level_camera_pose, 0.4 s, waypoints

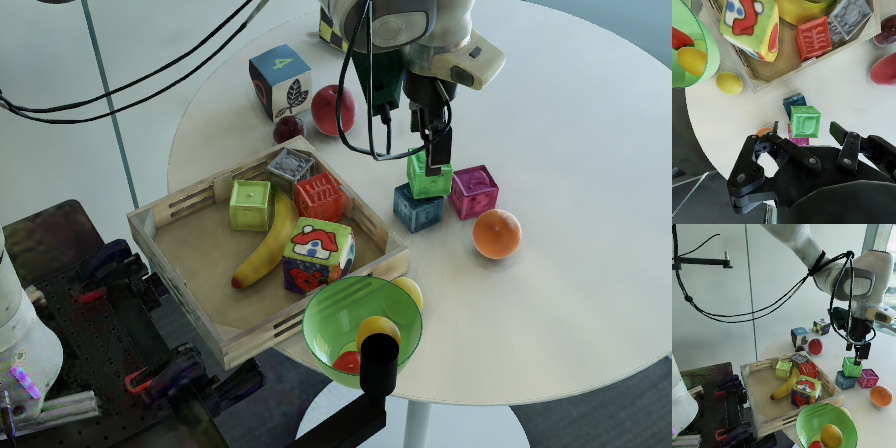R 125 895 930, 0 100 0, -17 0 99, 88. Camera 1027, 0 75 66, 100 0 0
R531724482500600500483500599088

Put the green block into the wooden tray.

R534736485500600500482500598088
